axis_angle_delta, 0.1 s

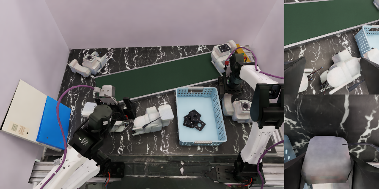R 385 -307 35, 19 0 -98, 2 -100 0, 59. L 223 195 231, 92 -27 -28, -18 -93 31, 92. Camera -182 65 968, 52 7 -85, 5 -100 -5

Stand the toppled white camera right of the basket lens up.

right position: 0.0 0.0 0.0; rotation: 0.21 0.77 -0.60 0.1; gripper: 5.7
left rotation: 0.12 -0.98 -0.13 0.1
